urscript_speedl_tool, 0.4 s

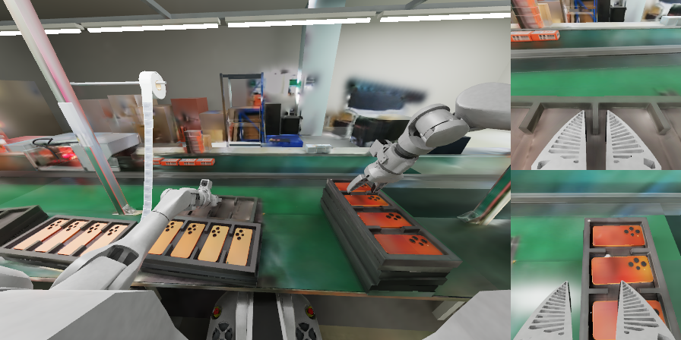R 433 372 537, 2 88 48, 100 0 -5, 86. L -240 581 754, 9 62 78, 99 0 -12, 36. Base. Camera 654, -1 45 89, 100 1 0

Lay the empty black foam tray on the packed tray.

speedl(in_tool([0.000, 0.000, 0.000, 0.00, 0.00, 0.00]), a=5) # right
rq_move(69) # right
speedl(in_tool([-0.004, 0.001, 0.002, -0.02, -0.01, 0.01]), a=5) # left
rq_move(255) # left
set_base([0.000, 0.000, 0.000])
